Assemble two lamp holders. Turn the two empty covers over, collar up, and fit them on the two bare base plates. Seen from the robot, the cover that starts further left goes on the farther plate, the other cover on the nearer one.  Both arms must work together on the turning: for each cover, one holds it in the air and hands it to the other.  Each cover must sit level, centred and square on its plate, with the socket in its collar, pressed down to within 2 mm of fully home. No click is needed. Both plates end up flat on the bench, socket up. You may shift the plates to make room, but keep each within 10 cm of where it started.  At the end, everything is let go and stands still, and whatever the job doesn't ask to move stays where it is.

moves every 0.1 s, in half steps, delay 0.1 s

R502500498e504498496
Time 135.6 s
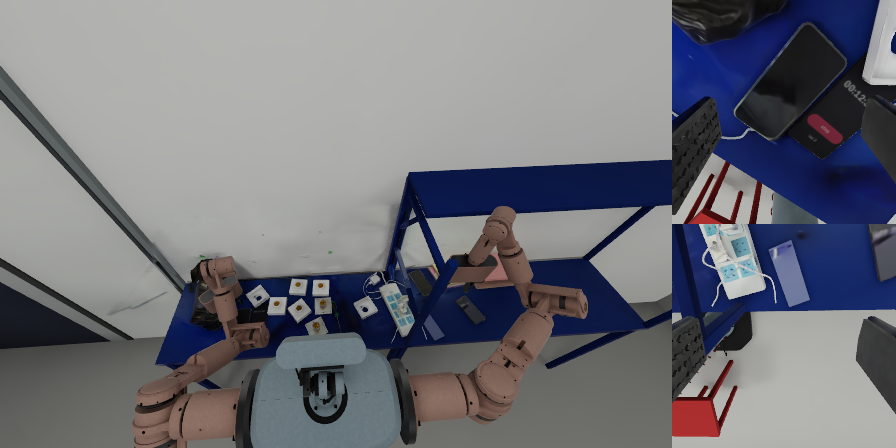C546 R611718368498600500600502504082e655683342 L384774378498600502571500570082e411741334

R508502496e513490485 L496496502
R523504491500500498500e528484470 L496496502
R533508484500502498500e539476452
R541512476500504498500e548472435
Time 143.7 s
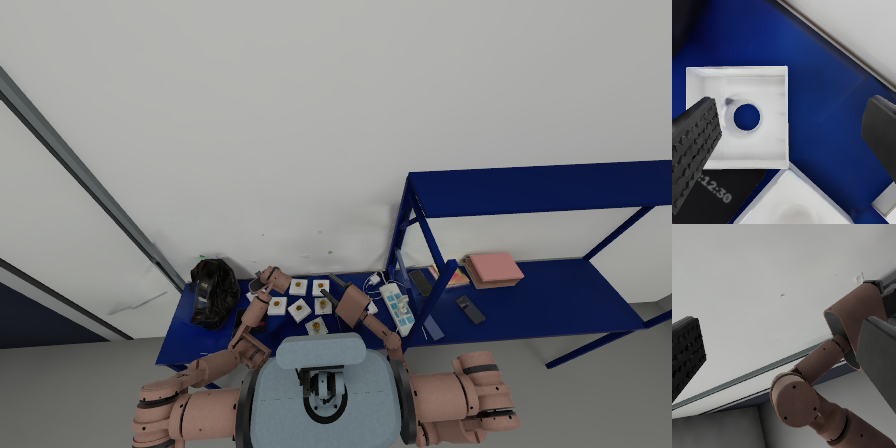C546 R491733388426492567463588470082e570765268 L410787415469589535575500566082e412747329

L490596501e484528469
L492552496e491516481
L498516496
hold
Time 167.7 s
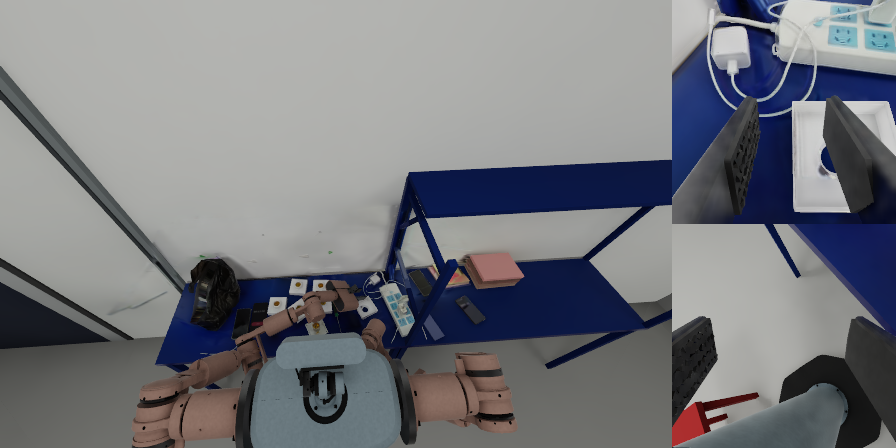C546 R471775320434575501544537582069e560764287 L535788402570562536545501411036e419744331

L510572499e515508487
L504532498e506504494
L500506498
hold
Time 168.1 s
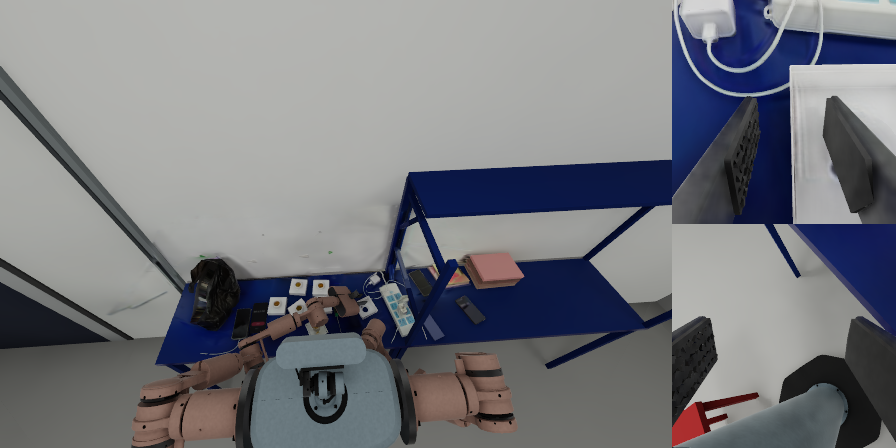C546 R471775320434575501544537582069e560764287 L536798402570562536545501411036e421746329

hold
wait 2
L500500500500500500464
L502500500500500500464
L500500500500500500490
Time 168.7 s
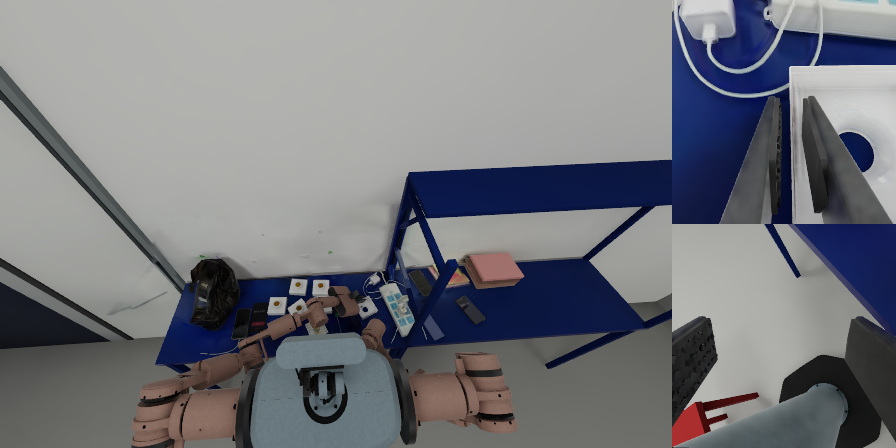C546 R471775320434575501544537582069e560764287 L536798402570562536545501411001e421745329

hold
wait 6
L502472502e498494506
L502418502e493486518
L500408500e491484520
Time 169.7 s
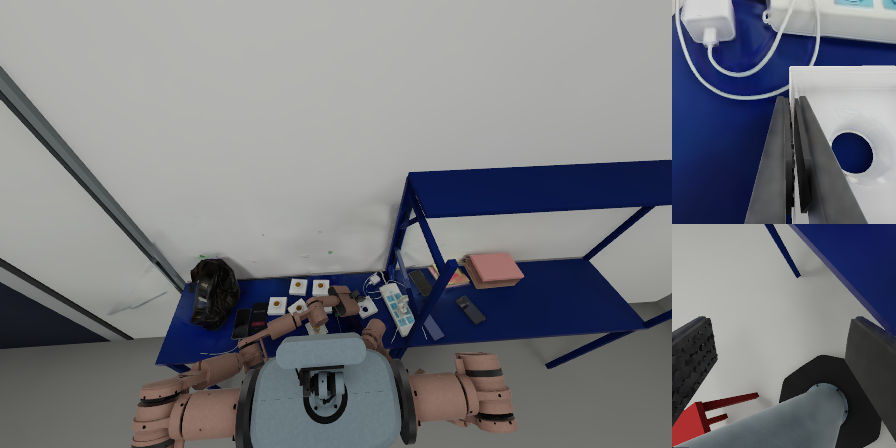C546 R471775320434575501544537582069e560764287 L536794401570562535544501410002e421745330

L500452500e493492510
L500488502
hold
hold
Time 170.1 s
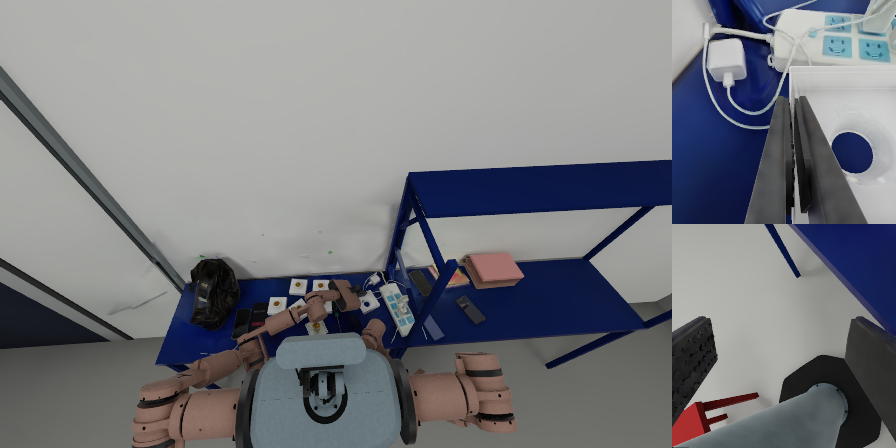C546 R471775320434575501544537582069e560764287 L537783401571561536544501410002e420743332

hold
L498500498494498496500e496504498
L492502492481490489500e494510492
L485502485461478480500e493518484
L477500477442470471500e492526473
L472494470426464464500e490532465
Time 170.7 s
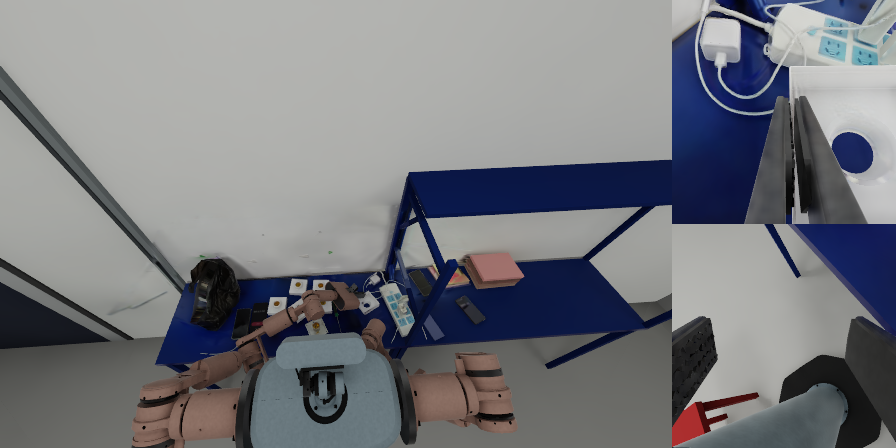C546 R471775320434575501544537582069e560764287 L534784398574560529555470422002e419747328

L468484466412460455500e488536457
L460472462405458448500e487540447
L450456463401458444500e487542439
L440442468401462442500e488542435
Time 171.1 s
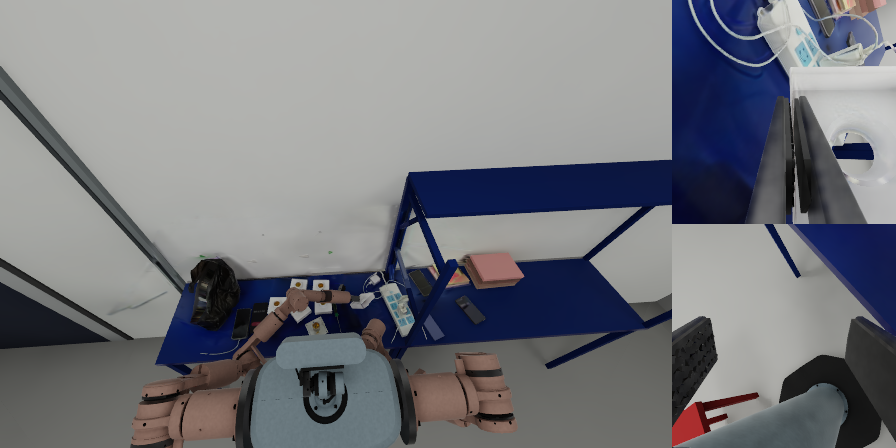C546 R471775320434575501544537582069e560764287 L525778391588545516547414483002e416754318

L425432474403466440500e490538431
L409424481407470439500e492536427
L395422484415474439500e492532425
L383422485427478442500e494528426
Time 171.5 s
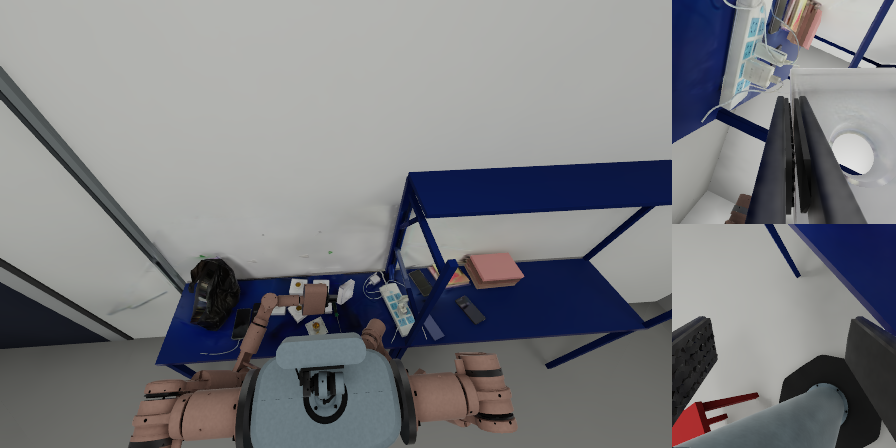C546 R471775320434575501544537582069e560764287 L507761386598512517501416554002e415762304

L379430481439482446500e496522428
L381438479451486451500e498518434
L391448478462490460500e499512444
L409460479472492468500e501508454
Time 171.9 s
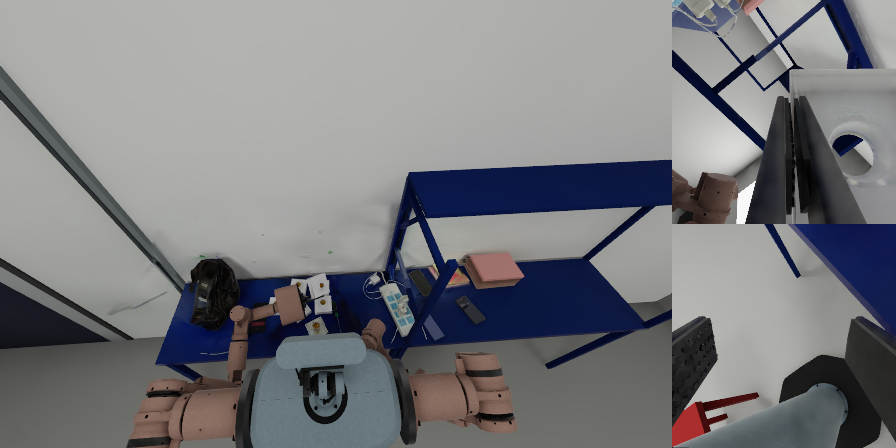C546 R471775320434575501544537582069e560764287 L482748382595485527469450581001e414766291

L433472482481494477500e500506464
L461484488489496487500e501504478
L486494495e501502490
hold
